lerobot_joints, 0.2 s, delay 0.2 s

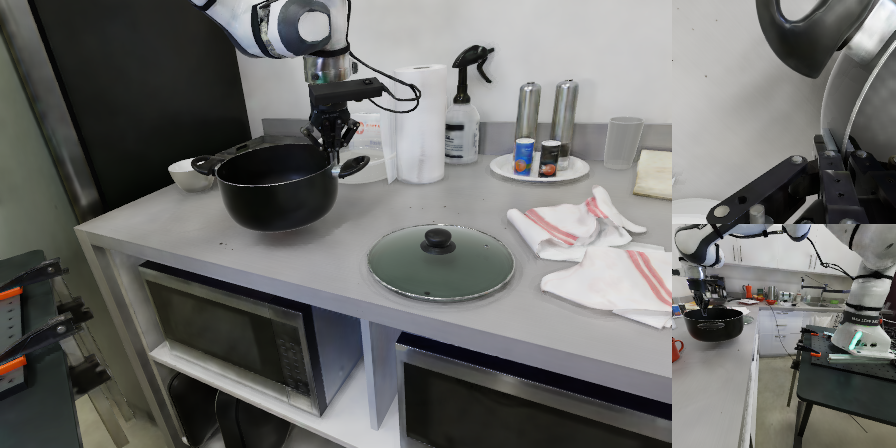R joints -18 54 26 -76 -22 125 -62, 738 17 130, -1 5 -100, -95 30 3, 4. Camera 265 -673 385, 50 75 -43, 80 -59 -10
{"j1.pos": -18.0, "j2.pos": 53.6, "j3.pos": 25.5, "j4.pos": -76.0, "j5.pos": -21.7, "j6.pos": 124.8, "j7.pos": -61.6, "grip.pos": 5}

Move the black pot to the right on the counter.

{"j1.pos": -14.2, "j2.pos": 63.3, "j3.pos": 23.5, "j4.pos": -64.8, "j5.pos": -24.4, "j6.pos": 122.4, "j7.pos": -62.3, "grip.pos": 0}
